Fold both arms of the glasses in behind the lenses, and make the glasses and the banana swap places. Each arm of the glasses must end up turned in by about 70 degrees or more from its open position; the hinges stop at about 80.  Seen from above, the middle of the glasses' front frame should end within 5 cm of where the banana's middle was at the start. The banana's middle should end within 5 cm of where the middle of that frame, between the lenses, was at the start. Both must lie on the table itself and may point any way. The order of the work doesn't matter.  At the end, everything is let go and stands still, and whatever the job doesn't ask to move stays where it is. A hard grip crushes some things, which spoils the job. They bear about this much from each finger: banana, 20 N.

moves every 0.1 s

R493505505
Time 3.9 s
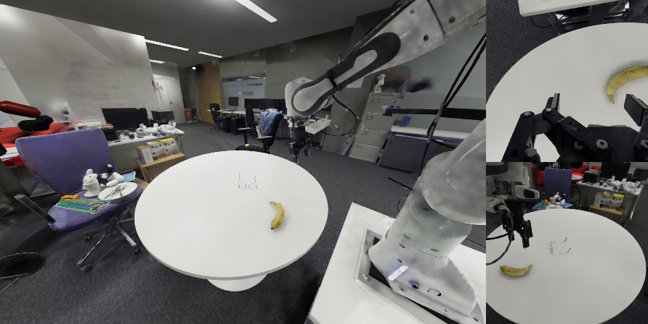C526 R571577404523597492424513437088e623467322

R485510510501501501500
R474516518501502502500
R466521524502503503500
R462523526501504503500
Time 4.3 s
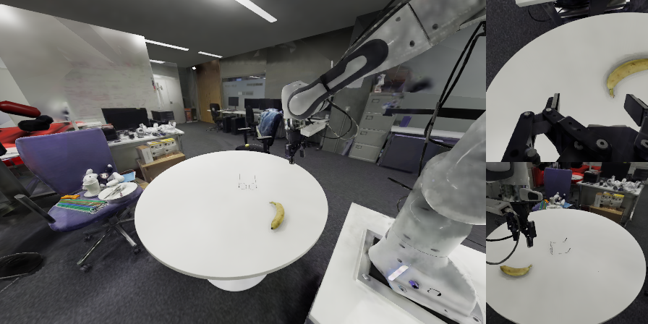C526 R566581408521598494423512437088e620467326

R459525527501505504500
R457525527501505504500
R456525528501505504500
R464519522501505503500
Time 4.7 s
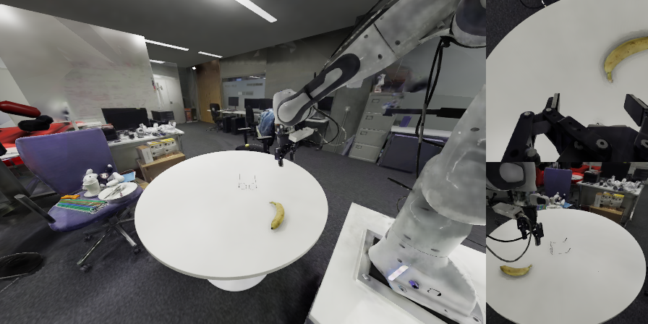C526 R556588415517598495421511439088e612469335

R464519523501505503500
R463520524501505503500
R459522526501505504500
R465519521501504503500
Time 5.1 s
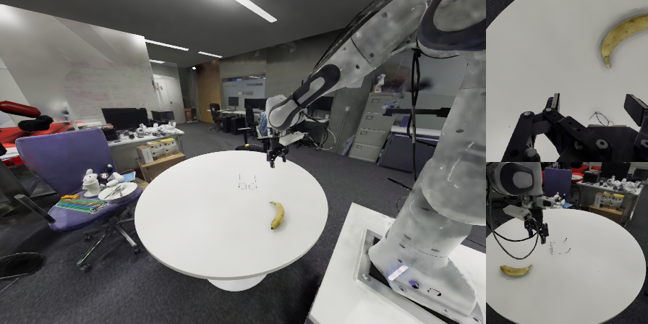C526 R547594421515599496419510442088e605473343

R464520522501504503500
R463521524501505504500
R459523526501505504500
R465519522501504504500
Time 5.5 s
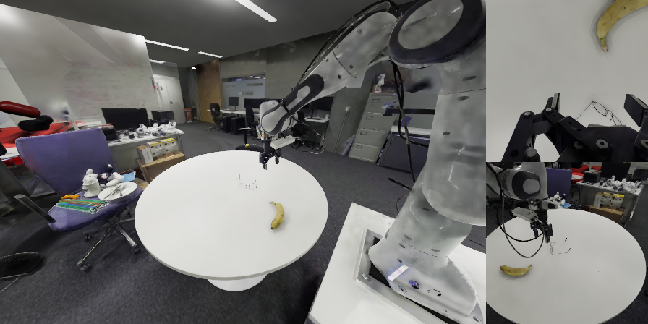C526 R538600427512599497418508444088e599477350

R464521523501504504500
R462521524501505504500
R459523526501505504500
R465519522500505504500
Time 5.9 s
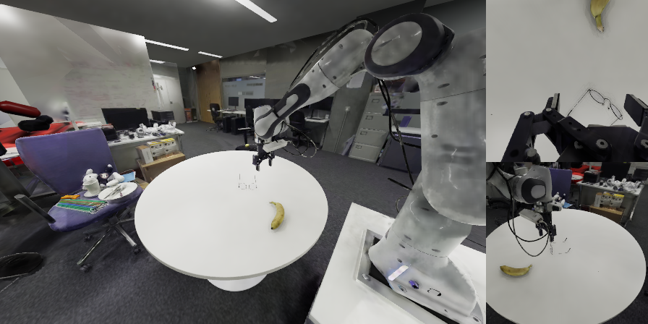C526 R530606433509600498416507446088e593483356

R463521523500505504500
R462522525500505504500
R459523527501505504500
R464520523501504504500
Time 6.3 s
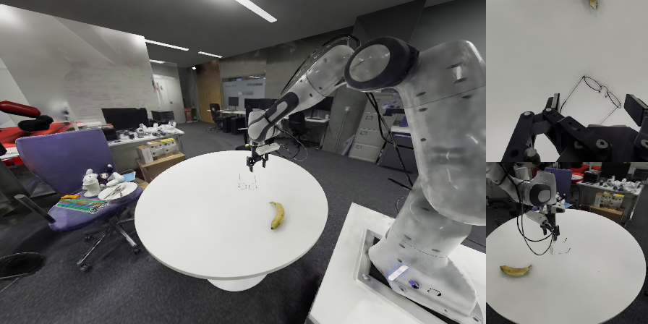C526 R521612440506600498415505448088e587489362

R469523519501504504500
R474524515501504504500
R478523513501504504500
R480520511500504503500
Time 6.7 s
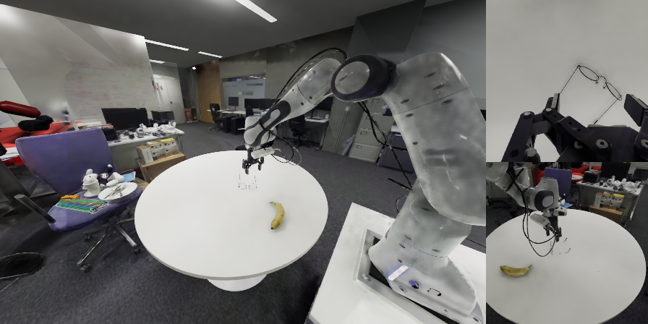C526 R515618444504600499414503450088e583496366

R483517509500504503500
R485511507500504503500
R488509505500503503500
R490509504500503503500
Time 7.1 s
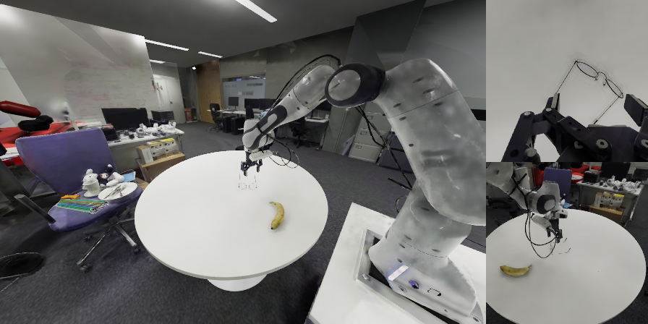C526 R513622445503600500413502451088e581499368

R492509503500503502500
R493510502500503502500
R493510502500503502500
R493509502500503502500
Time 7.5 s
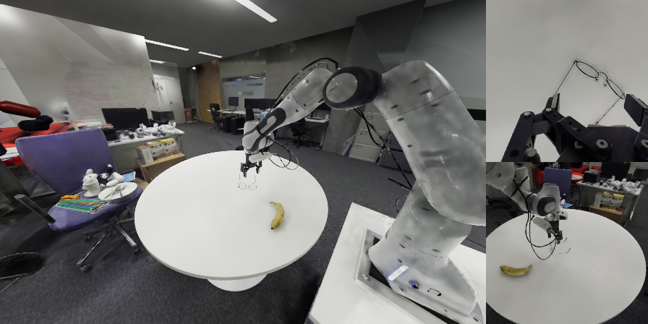C526 R512625446502600500412502452088e580501369

R493506502500502502500
R494503501500502502500
R494501501500502502500
R494500501500502502500
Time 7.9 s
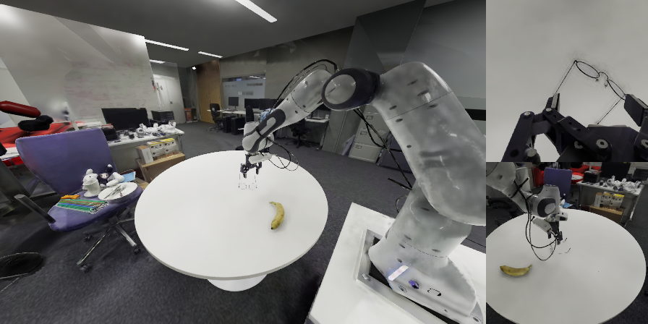C526 R512626446502600500412502452088e580501369

R494500501500502502500
R494500501500502502500
R495500500
R497501500
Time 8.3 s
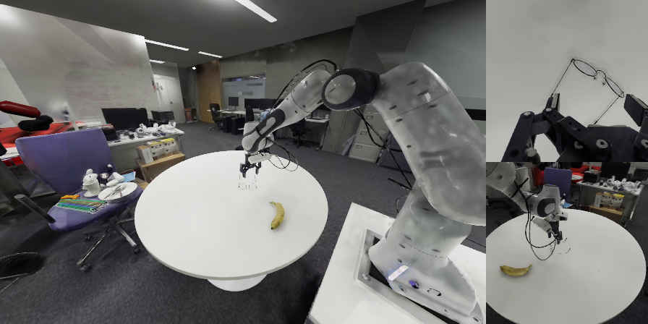C526 R511626446500600500412500453088e580501369

hold
hold
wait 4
R505507492
R510514484
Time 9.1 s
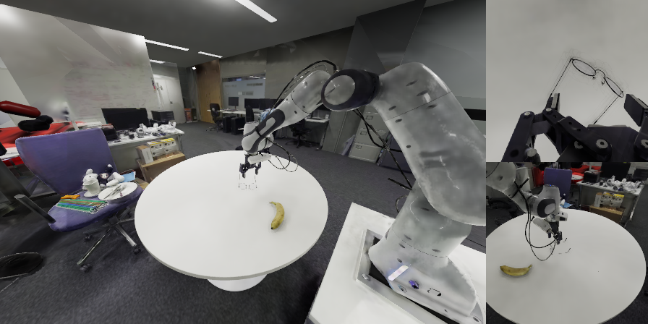C526 R511627446500600500412500453088e580502369

R514526478
R517535474
R514528478
R510530485500499500500
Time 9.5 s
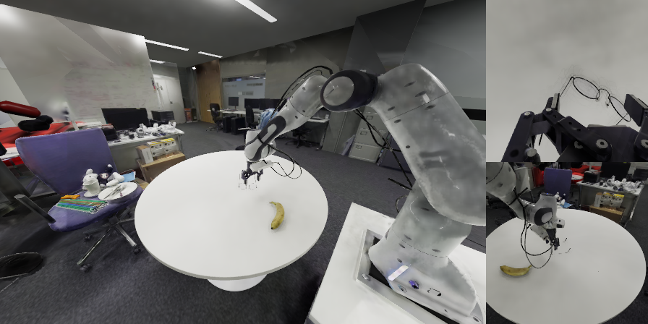C526 R514636440500600500411500454088e579503370

R506529491
R504525494
R504524496
R503521497
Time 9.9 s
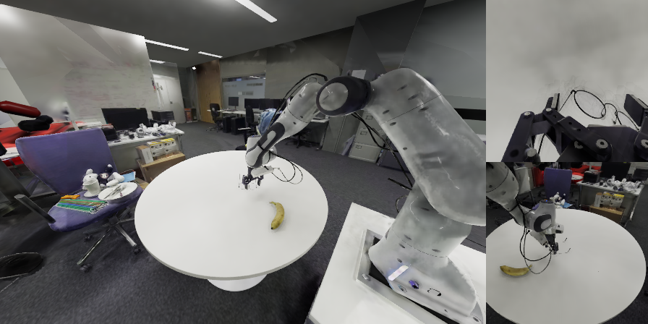C526 R515644439499600500411499453088e578506371

R502515498
R499510502
R496506505
R496503505
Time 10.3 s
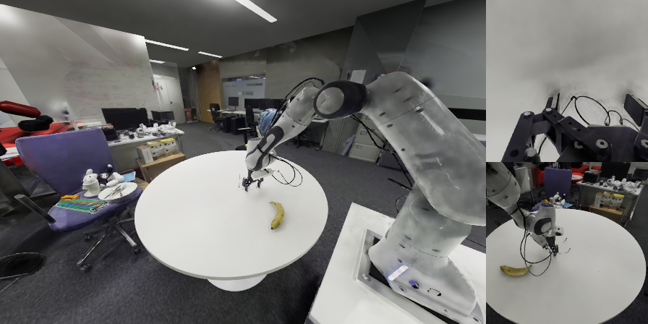C526 R515648439499600500411499453088e577508372

R496502507
R497501507
R498501507
R499500507
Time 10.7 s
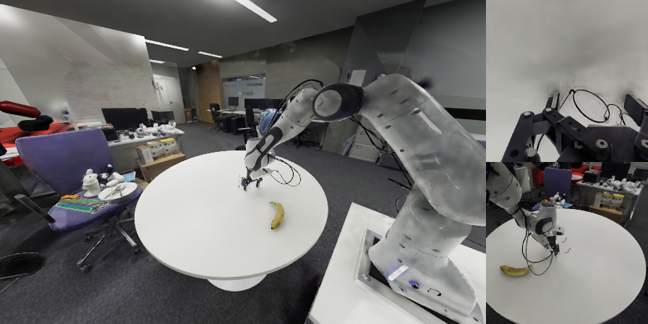C526 R513648441498600501411499454088e576510373

R500500508
R501500507499498498500
R503500504499498497500
R504500501498498497500
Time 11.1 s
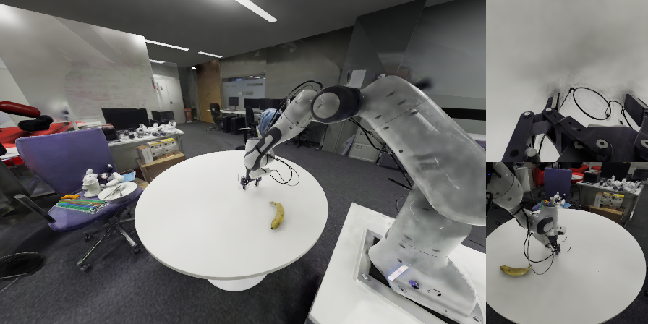C526 R512648443498600502411499454088e576511374

R505500500498498497500
R506500499498498497500
R506499499498498497500
R505499499499498498500
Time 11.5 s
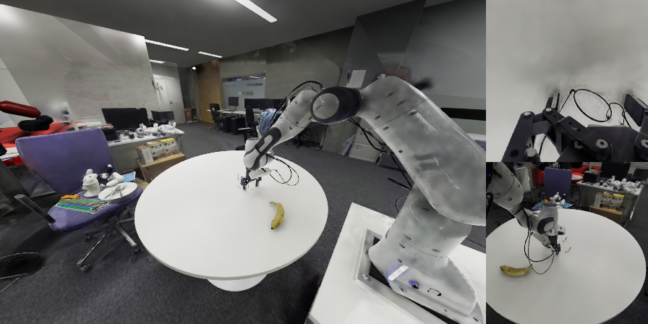C526 R512648443499600500411499454088e576512374

R504499500
R503500501
R503500500
hold
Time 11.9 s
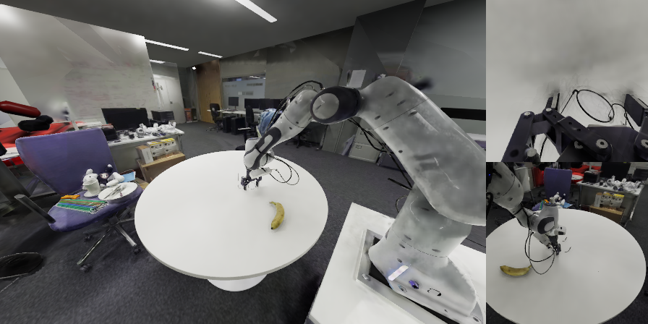C526 R513648443500600500412500453088e576512374

hold
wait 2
R499499501500499500500
R498498502500498500500
R498498502500498500494
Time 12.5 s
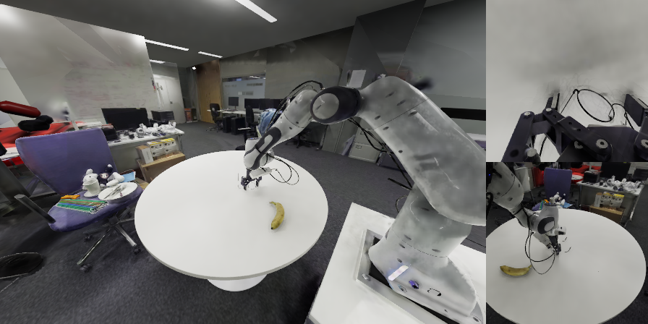C526 R513648443500600500413500452087e576512374

R498498502500499499494
R498499501
R498499501
R498500501
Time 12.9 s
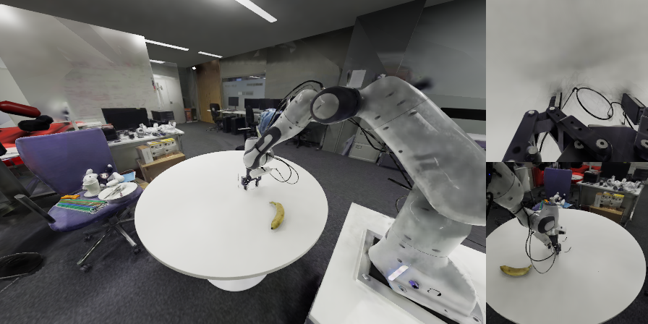C526 R513647444500600500413500451082e576512374

hold
hold
hold
hold
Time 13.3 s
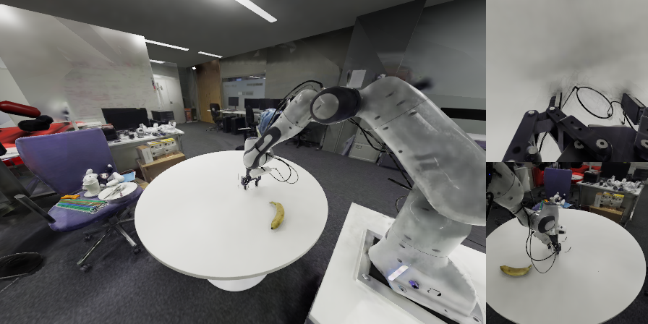C526 R512647444500600500413500450082e576512374

hold
R498500501500499500500
R497498502500497500500
R497498502500497501495
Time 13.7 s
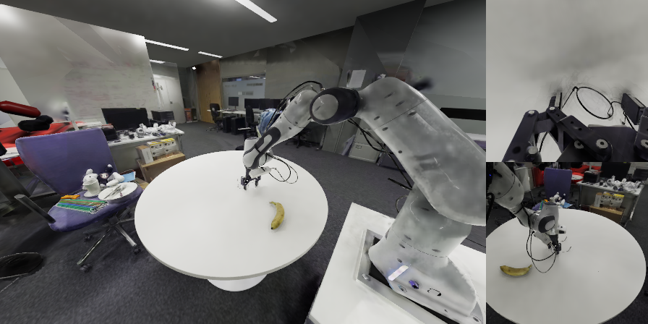C526 R512647444501600500414501450081e576512374

R498498501500497501495
hold
hold
hold
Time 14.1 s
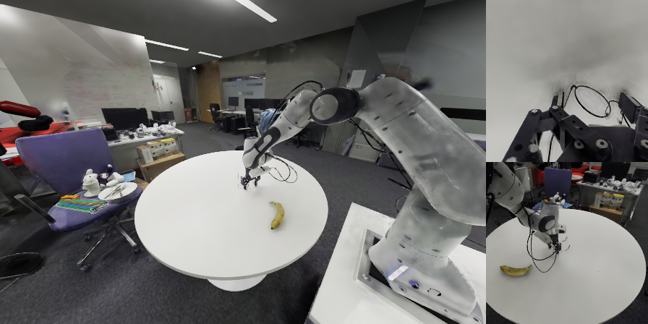C526 R512647444501600500414501449077e576512374

hold
hold
hold
hold
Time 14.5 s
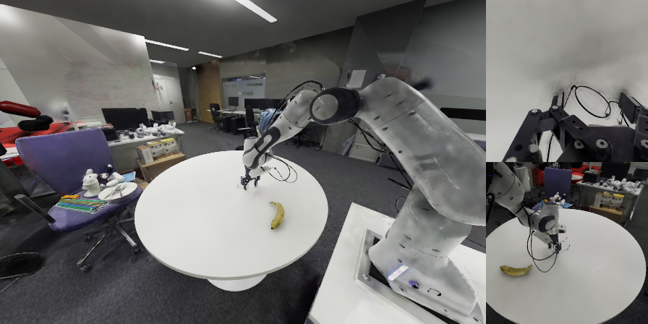C526 R511647444500600500415500448077e576512374

hold
R498499501500497500500
R496498501500494500500
R496498501500495500494
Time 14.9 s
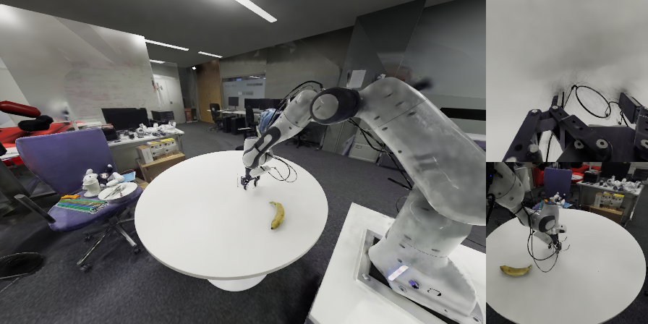C526 R511647444500600500417500445076e576512374

R497498501500497500494
R499499502500499500495
hold
hold
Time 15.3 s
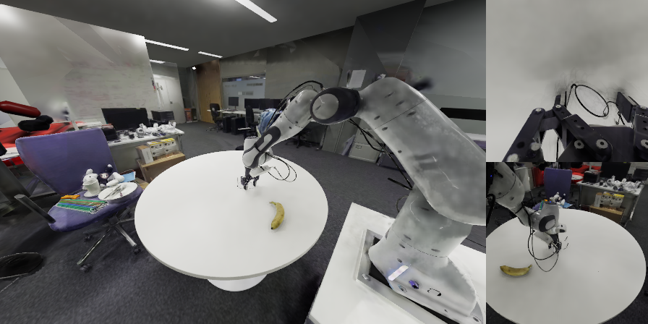C526 R511647444499600500417499444070e576512375

hold
hold
hold
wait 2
R498500501500495499500
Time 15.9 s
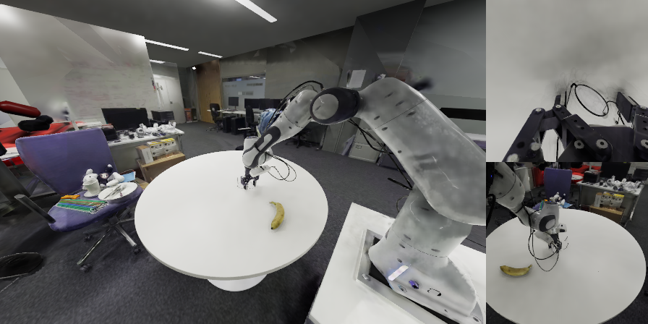C526 R511646445500600500418500443070e576513375

R495498502500490499500
R495498502500491500493
R496499502500494500493
R499500501500497500494
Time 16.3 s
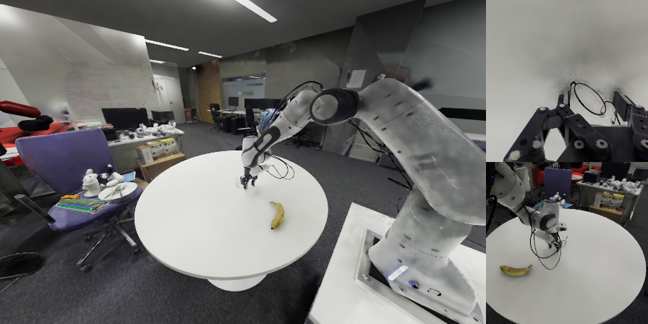C526 R509646445500600500422500437063e576513375

hold
hold
hold
hold
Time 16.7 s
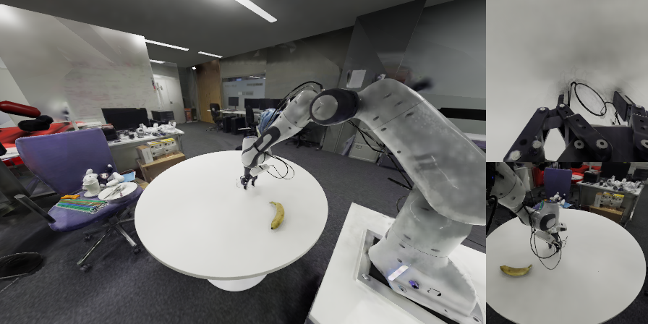C526 R509646445501600500423500436063e576513375

hold
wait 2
R497499501500494500500
R495498502500489500500
R495498502500490500492
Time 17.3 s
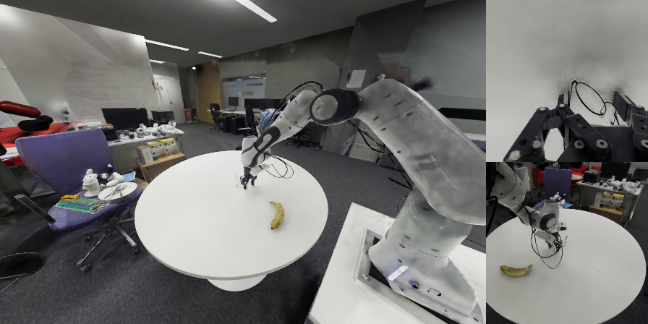C526 R509646445500600500427500432063e576513375

R497499502500494500492
R499500501500497500493
hold
hold
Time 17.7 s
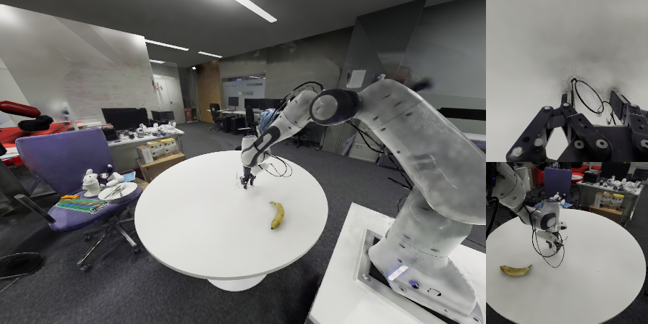C526 R508645446500600500430500429055e577514376

hold
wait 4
R502500498500498500508
R505500496500496500508
R510500493500490500500
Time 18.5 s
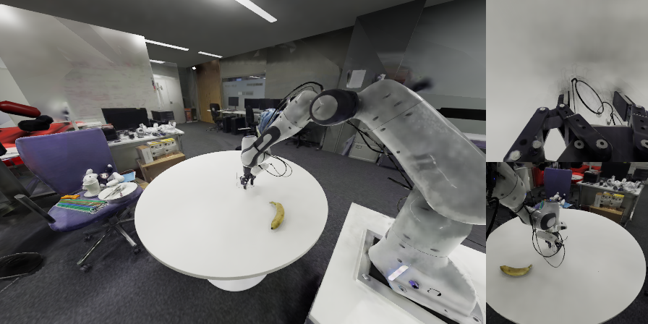C526 R508646446501600500432500427063e577514376

R516500490500484500495
R518499490500480501486
R518495491500478501487
R519496494500477501484
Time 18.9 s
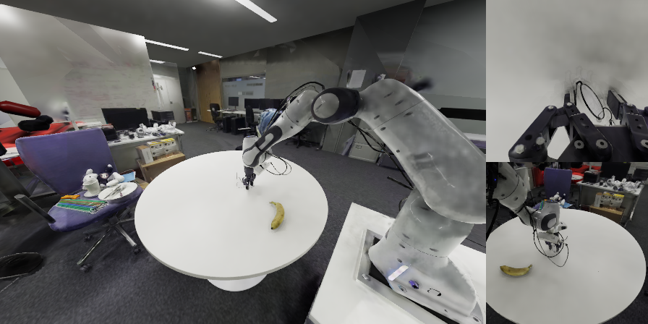C526 R510646445501600499443500418048e578513377

R500500500500500500500
R500500500500500500504
R499501499500504500509
R498501498500503500507
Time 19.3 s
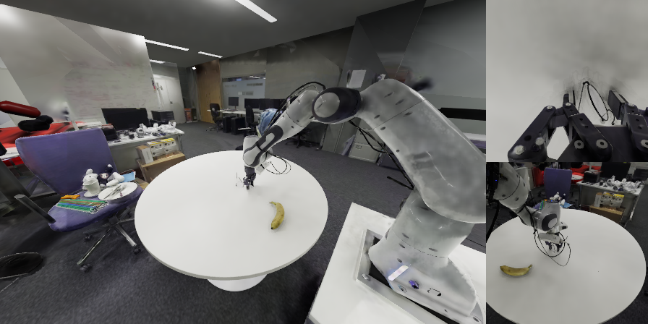C526 R510646446500600499446499416050e579513377

R498501498
R498500498
R498500498
R498500498
R500499497501496500500
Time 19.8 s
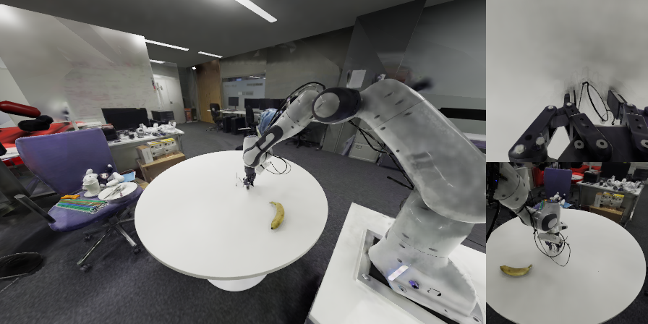C526 R510646446500600499446499416049e579513377

R503498495501489500500
R507498497501482500500
R511498498501478500500
R511498499501480500493
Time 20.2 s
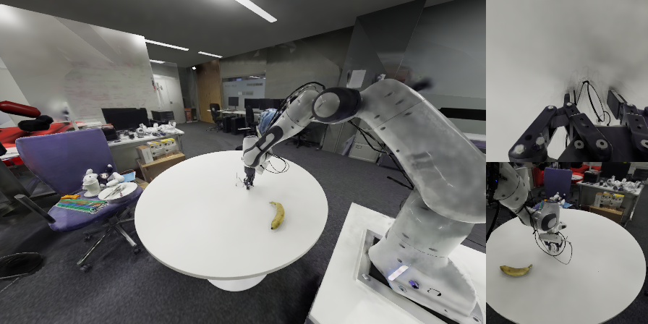C526 R510646445501600499458500409048e579513377

R510497498500483501493
R509497498500487501486
R509497498501491500492
R507497497501491500485
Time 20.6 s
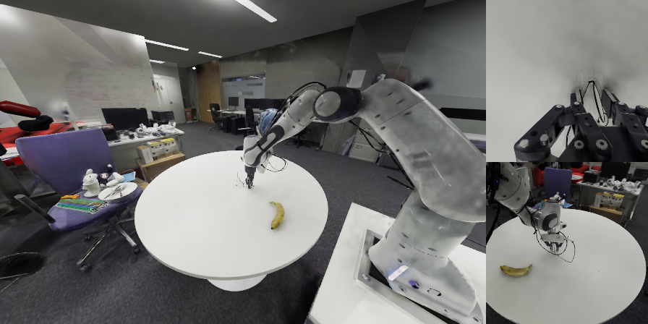C526 R511645446501600500467500406033e580513378

R505498495500490500492
R505498494500486500486
R505498495500483500493
R506498496500484500482
